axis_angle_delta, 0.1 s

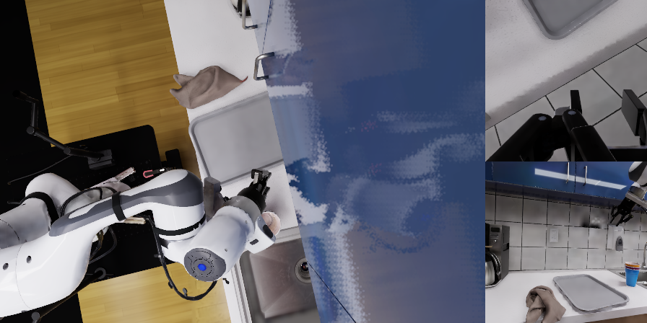R 576 -60 594, 45 30 -84, 25 86 44, 40. Camera 515 -38 1362, 2 6 -100, 97 -23 0

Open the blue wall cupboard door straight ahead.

position: -0.4 3.6 6.5; rotation: -0.35 -0.79 0.50 12.8; gripper: 4.0
